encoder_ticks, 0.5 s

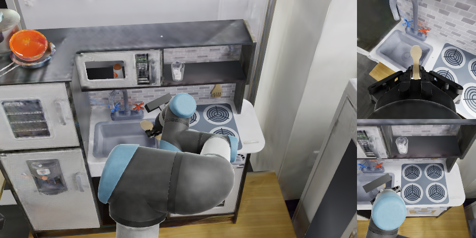R joints -194 -67 104 -150 -68 -42, 698 56 343, 45 28 -85, 54 -84 1, 17. Camera -264 58 1354, 71 -6 -70, -7 -100 1
-163,1290,3230,337,1278,1567,17

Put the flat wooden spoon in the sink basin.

-88,1533,3032,411,1383,1288,0
